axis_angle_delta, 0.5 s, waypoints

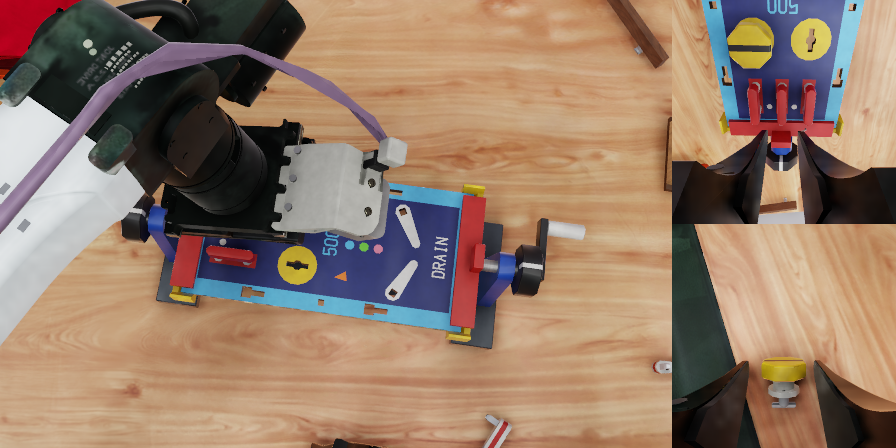R 80 28 23, 30 84 -46, 95 -32 3, 53. L 302 87 182, -4 -25 -97, -99 14 1, 24. Camera 148 -1 755, 24 0 -97, 0 -100 0

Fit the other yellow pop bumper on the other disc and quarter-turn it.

right position: 0.2 0.1 0.2; rotation: 0.80 -0.31 -0.52 0.9
left position: 0.0 0.0 0.0; rotation: -0.95 0.29 -0.13 0.1; gripper: 2.4
